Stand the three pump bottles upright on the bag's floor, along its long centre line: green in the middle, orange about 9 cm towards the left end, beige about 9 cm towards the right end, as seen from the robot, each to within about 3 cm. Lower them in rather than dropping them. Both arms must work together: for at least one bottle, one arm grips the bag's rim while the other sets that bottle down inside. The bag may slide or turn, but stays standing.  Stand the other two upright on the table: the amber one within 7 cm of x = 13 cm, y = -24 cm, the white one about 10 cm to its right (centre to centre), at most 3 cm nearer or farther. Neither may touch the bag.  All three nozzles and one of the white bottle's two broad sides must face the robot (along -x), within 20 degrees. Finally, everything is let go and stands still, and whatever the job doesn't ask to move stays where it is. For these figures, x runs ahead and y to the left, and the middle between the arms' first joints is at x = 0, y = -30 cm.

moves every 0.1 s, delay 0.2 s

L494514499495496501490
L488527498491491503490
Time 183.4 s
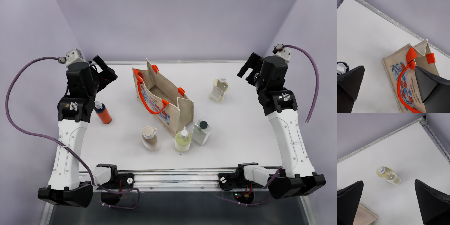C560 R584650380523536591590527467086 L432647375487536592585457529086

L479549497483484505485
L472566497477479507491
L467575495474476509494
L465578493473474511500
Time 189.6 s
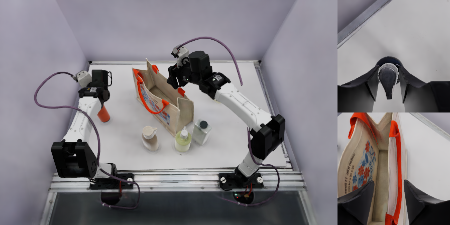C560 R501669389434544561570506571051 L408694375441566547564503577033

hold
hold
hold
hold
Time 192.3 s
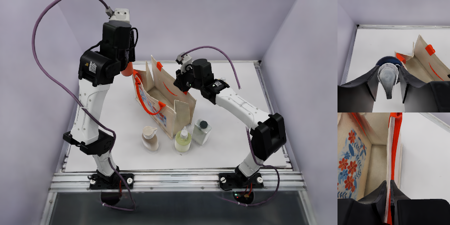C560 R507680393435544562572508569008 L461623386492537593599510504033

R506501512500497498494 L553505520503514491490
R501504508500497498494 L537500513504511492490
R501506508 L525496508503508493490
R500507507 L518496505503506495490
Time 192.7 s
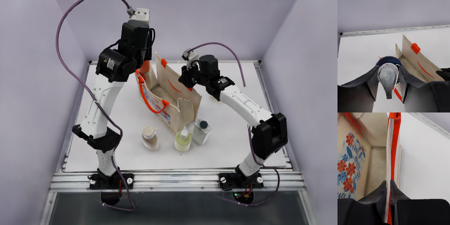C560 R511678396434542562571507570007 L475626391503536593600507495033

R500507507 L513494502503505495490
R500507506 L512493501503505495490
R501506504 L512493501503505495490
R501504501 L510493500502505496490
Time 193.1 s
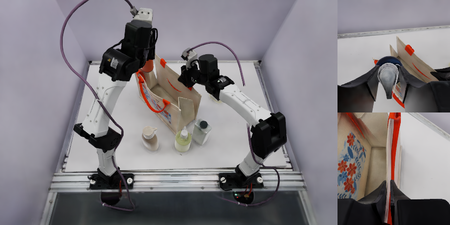C560 R510679397434543561570506571007 L476627392504536593600505494033

L507493499502504497490
L503494498502502498490
L501495498
L499496498
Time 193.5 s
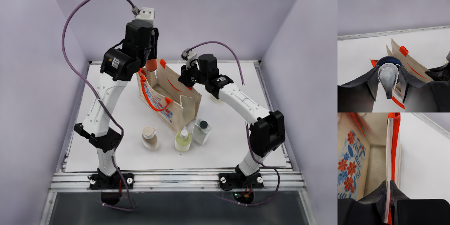C560 R511680397434544561570506572007 L479626393509535593599503489033

L497496497
L495495496
L495495496
L496497497
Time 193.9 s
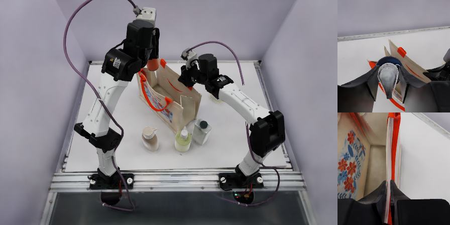C560 R511680397434544561570506572007 L480626393510534594599502489033

L497499499
L499503501
L500505503
L500505503
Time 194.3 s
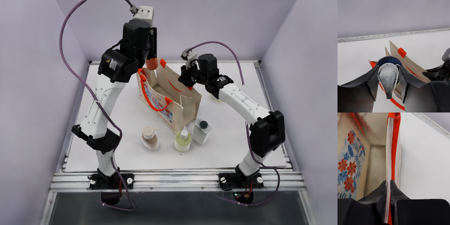C560 R511680397434544561570506572007 L479624392510532594599501489033

L500504503
L500503503
L500503502
L502505503
L504507504500500501490
L506511505501500501490
L507511504
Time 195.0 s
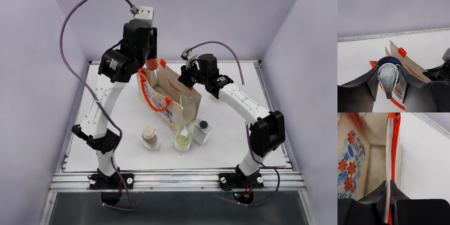C560 R511680397434544561570506572007 L479625392509533594599502490033

L507513502502500499490
L506511503503500497490
L504524507500500497490
L503536511495499497490
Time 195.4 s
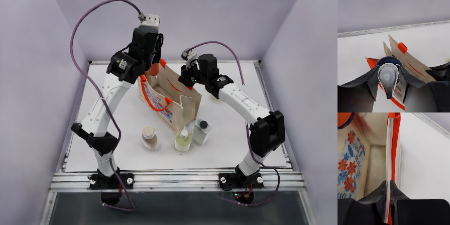C560 R511680397434544561570506572007 L482636394508538592599505489033

L504547516491499497490
L505554519488500497490
L504560522486500497490
L506568525484500498490
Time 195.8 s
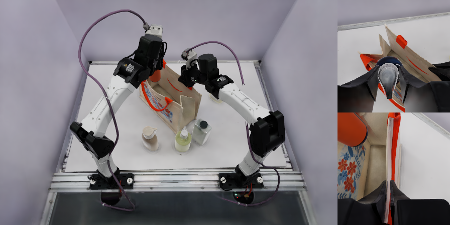C560 R511680397434544561570506572007 L483648397508544589599505489033

L508575524484501499490
L508577521484502500490
L506572517486502499490
L505565515488501499490
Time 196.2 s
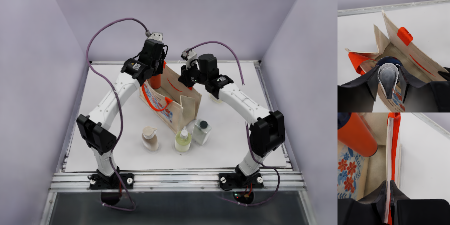C560 R511680397434544561570506572007 L483668403506557582599504490033

L503558514491501498490
L502555513493501498490
L498550516495501498490
L493544520496500498490
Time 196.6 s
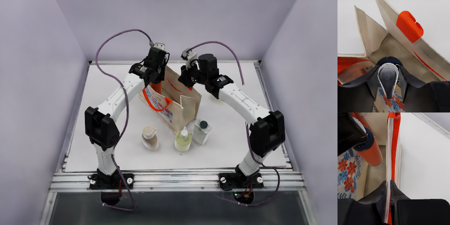C560 R511680397434544561570506572007 L484685407506564577599504489033

L493537519497500498490
L494532516
L497528508
L500526503498503500490
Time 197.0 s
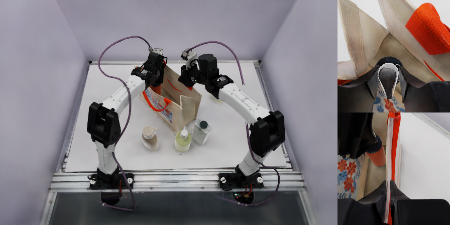C560 R511680397434544561570506572007 L482695412506565576600502491033

L501521501497503500490
L500517500497503501490
L500512500497502501490
L499511500497502501490
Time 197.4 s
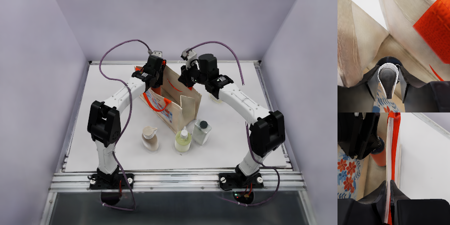C560 R511680397434544561570506572007 L482699412507564576600501490033

L498512499496502501490
L498513498496502501490
L498513498496501501490
L498511498496501501490
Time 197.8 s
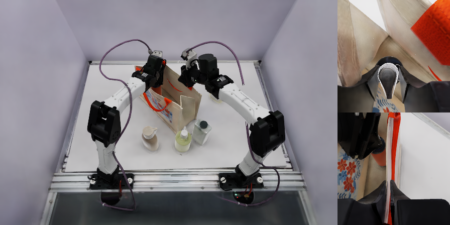C560 R511680397434544561570506572007 L482699413508564577599501489033

L499508498497500501490
L499505498
L499505497
L499504498
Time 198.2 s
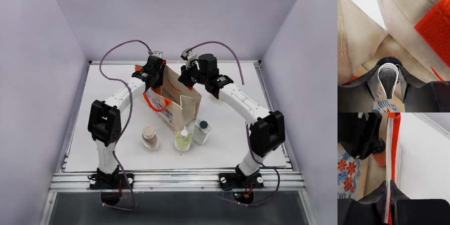C560 R511680397434544561570506572007 L482700413508565576599501489033

L499505498
L499504498
L499504498
L499504498
L499504498
L499504498
L499504497
L499504497
L499504497
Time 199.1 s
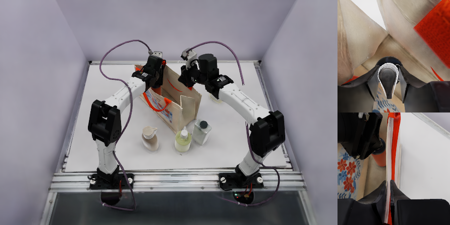C560 R511680397434544561570506572007 L482700413508565576599501489033

L499504498499500501526
L499504498499500501526
L499504498499500501525
hold
L500497500
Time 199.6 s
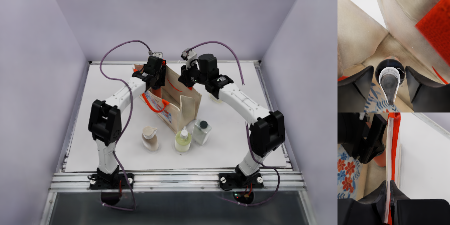C560 R511680397434544561570506572007 L482702413507567574599502489057

L500496500
L500496500
L501482495
L501469489
L501448481
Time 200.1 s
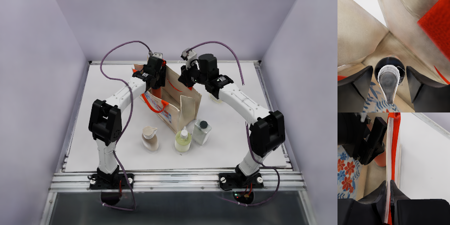C560 R511680397434544561570506572007 L482702412507567574599502489057

L501426476
R500499500500500500534 L501403471504500498500
R500500500500500500534 L501394466505500498500
R500500500500500500530 L487408456503499498500
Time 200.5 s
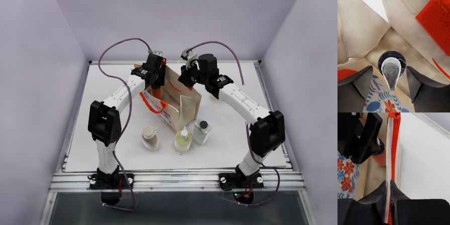C560 R511680397434544561570506572010 L481691409506568573599503489057

L471430447
R504485497 L449457437499497501500
R507470493 L439468435501497501500
R502456478501495497500 L430477436503496500500
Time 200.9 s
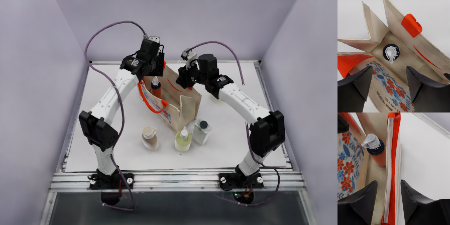C560 R511680397434544560570506572040 L478667398509565576599501488057

R496446464503489495500 L429479440506497499500
R482456443505479489500 L435481444508498499500
R468471427505471485500 L439484446509499499500
R455494415506464480528 L446485451509500500500
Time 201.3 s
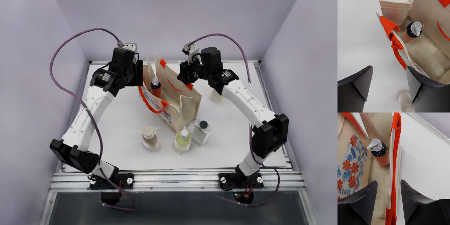C560 R511665393433544560567502574040 L453661378503563578600500496057

R454511414506461476528 L450486456510500500500
R458523417507461475535 L462489464508500501500
R461526421508461475516 L471493470507501502500
R463541429503462476511 L487496484504503502500
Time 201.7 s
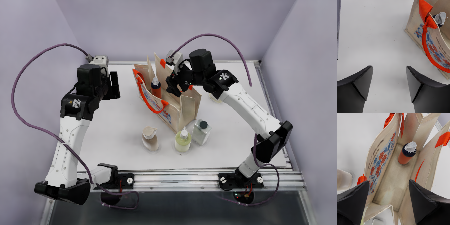C560 R496662368424553537535487593071 L433657363497555584600500504057

R464556435498463475500 L497500493501505501500
R470569446490467476500 L504500500500505501500
R475573450485470478500 L505501502499505500500
R483563458483476483500 L504501502500503500500
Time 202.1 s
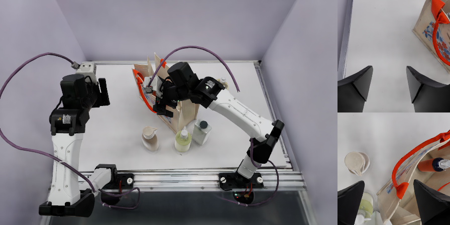C560 R483671348427568512498481598082 L429656359497551586600501503057

R488550463483480487500 L504501501
R493530473487486493500 L503500501
R495515480491490497500
R498508485494493498500
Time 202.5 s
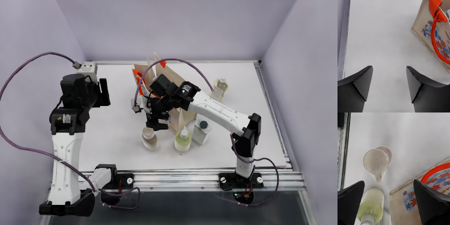C560 R479687340438578489479497598082 L430656359498552585600501502057

R498506487496494499500
R497506488496495499500
R497508490497496499500
R498508493497497498500
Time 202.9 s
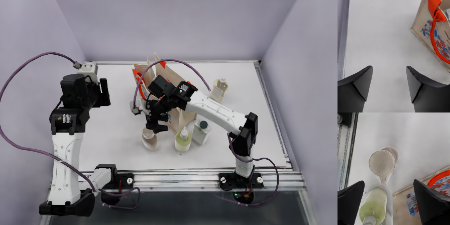C560 R479687338438577485476499597082 L430656359499552585600501501057

R499506497
R500504499
hold
R500497501
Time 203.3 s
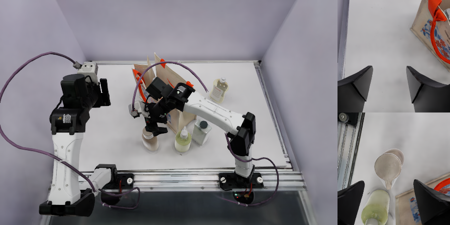C560 R478690336441578481473503596082 L430656359499552585600501501057

R500496501
R500497501
R500497501
R501498501
R501498501
R501498501
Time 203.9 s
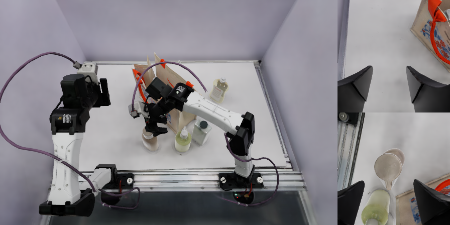C560 R478689336441578481473503596082 L430656359499552586600501501057

R501498501
R500498501
R497508499
R493518497501501501500
R488529495
R484535493
R482529496502502502500
R482524500502503503500
R487517503502503502500
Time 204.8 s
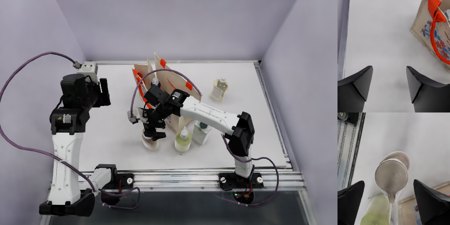C560 R475699333442578479471504596082 L430656359499552586600501501057

R492513505502503501500
R495511504501503499478
R498511503501503498478
R499512502500503497483
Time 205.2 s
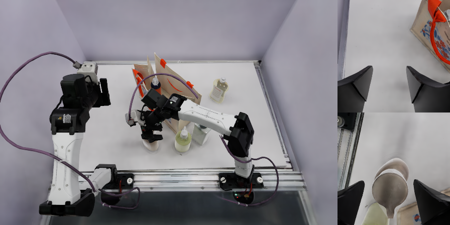C560 R472700333439577481472501596078 L430656359499552586600501501057

R500512502500502498500
R500512501
R500511501
R500507501
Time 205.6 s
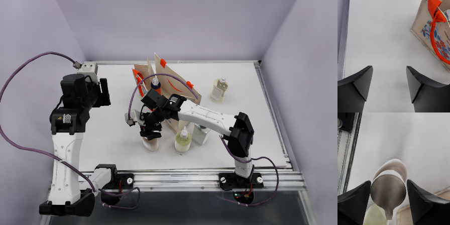C560 R472701334439577482473501596061 L430656359499552586600501501057

R499503501500501499460
R500501500500500499460
R500500499500500499460
R500500500500500500460
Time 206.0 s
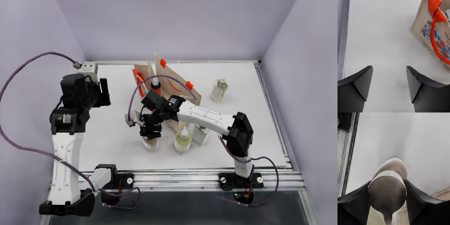C560 R472703334439578483474501597047 L430656359499552586600501501057

R500500500500500500460
R500500500500500500460
R500492500
R500483500
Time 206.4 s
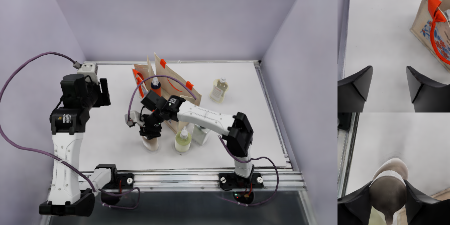C560 R472703334440578483474501597047 L430656359499552586600501501057

R500475500
R501466500
R502467499
R500468499501499504490
R498471499501499506490
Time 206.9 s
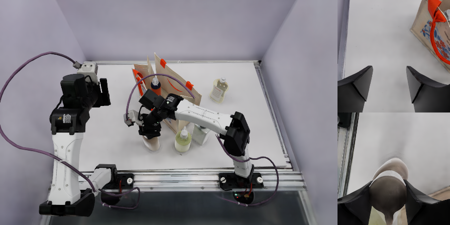C560 R473702334444581482475504597047 L430656359499552586600501501057

R496473499501499507490
R494473500502499507490
R493473501502499508490
R493474501502499508490
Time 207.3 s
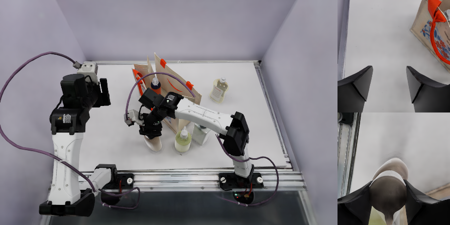C560 R474701333445582481475506597047 L430656359499552586600501501057

R494480500502499507490
R497486499501499505490
R498487499500499505490
R498488499501499505490
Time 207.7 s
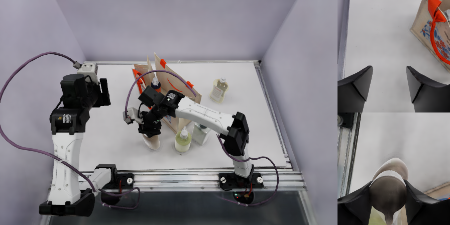C560 R472698334443580482475503597047 L430656359499552586600501501057

R498488499501499504490
R498489500501500504490
R499493500
R499498500
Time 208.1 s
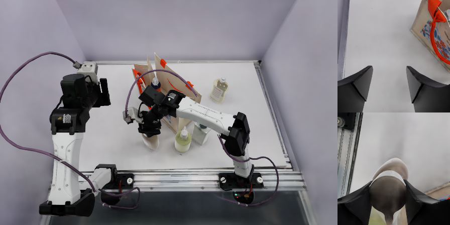C560 R472695334441579482474502597047 L430656359499552586600501501057

R500502501
R500505500
R501505500
R501505500
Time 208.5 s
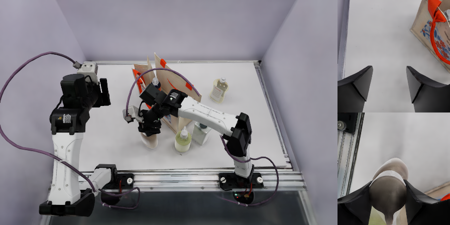C560 R472694334439577483474501597047 L430656359499552586600501501057

R501505500
R501505500
R501505500
R501505500
R501505500
R501504500
R501503500
R500502501
R500502501
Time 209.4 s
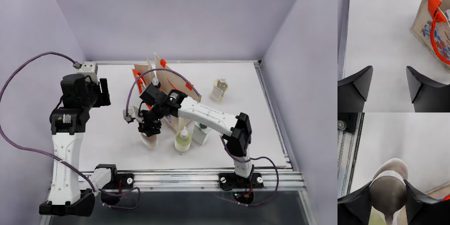C560 R472694334440578483474502597047 L430656359499552586600501501057

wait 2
R503487503500507499490
R507472505499515499490
R513448509499526501490
R517426512499536502490
R522410514500542506490
R527402513499546508490
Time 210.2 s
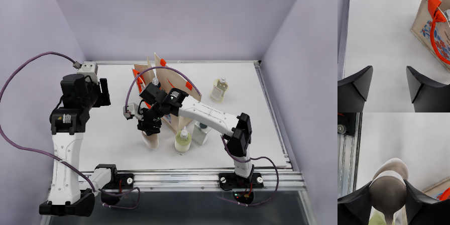C560 R473688335439579490490505599047 L430656359499552586600501501057

R531406512497547512490
R533414512495548513490
R533425514493547516490
R532430518493546519490
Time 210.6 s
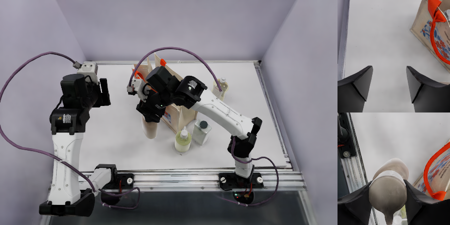C560 R478660339431571516530507595047 L430656359499552586600501501057

R531435525494544522490
R533434531496544525490
R536434538500544527490
R538434544504544527490
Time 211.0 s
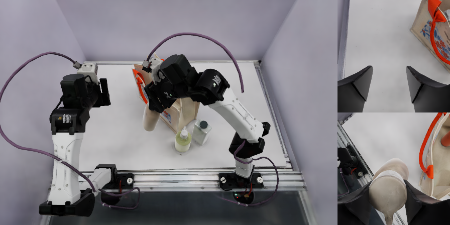C560 R484643342430562536560522577047 L430656359499552586600501501057

R540441547508544524490
R537446550511543522490
R535455552512542518490
R534463553512541516490
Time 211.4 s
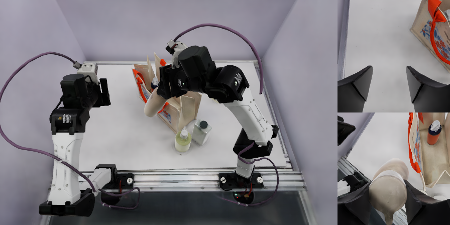C560 R495632350439552560579531553047 L430656359499552586600501501057

R532472553511540513490
R531477551510539512490
R528480545510535510490
R524483541509531509490
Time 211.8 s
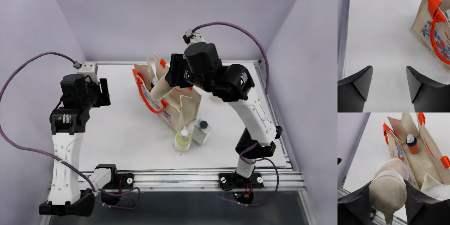C560 R503629361458546578590533529047 L430656359499552586600501501057

R516484533509524508490
R509486527508518507490
R505486521508514506490
R503486519507512506490
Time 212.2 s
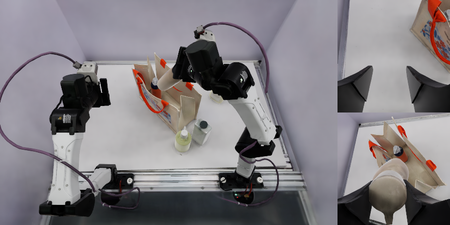C560 R509629366471544585593535514047 L430656359499552586600501501057

R502486519507511505490
R502486519507511505490
R502487516507510504490
R504490511506508503490
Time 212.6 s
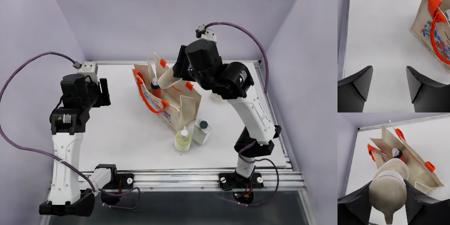C560 R508628368473542587592537511047 L430656359499552586600501501057

R506489507505506503490
R505491505503504502490
R506491499502501502490
R505492498
